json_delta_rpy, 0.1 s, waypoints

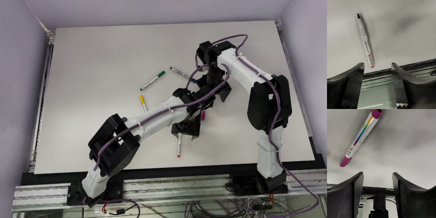R 332 -180 51, -17 -8 -98, 37 -93 1, 47. L 192 -39 62, -1 -11 -99, -21 -97 11, 48. Camera -9 60 884, 36 -2 -93, -5 -100 1

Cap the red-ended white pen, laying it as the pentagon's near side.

{"right": {"position": {"x": 24.8, "y": 11.5, "z": 16.2}, "rotation": {"roll": 4.5, "pitch": -9.4, "yaw": -18.6}}, "left": {"position": {"x": -0.6, "y": 16.9, "z": -17.8}, "rotation": {"roll": 5.9, "pitch": -0.6, "yaw": 3.7}}}
